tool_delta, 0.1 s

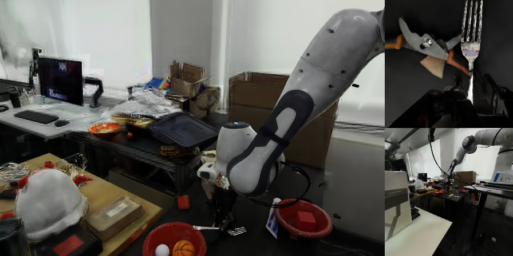R 94 559 589, -6 100 -1, 28 1 -96, 31. Camera 596, 0 36 93, 100 -1 0

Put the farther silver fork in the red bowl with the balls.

R494500500498496502501
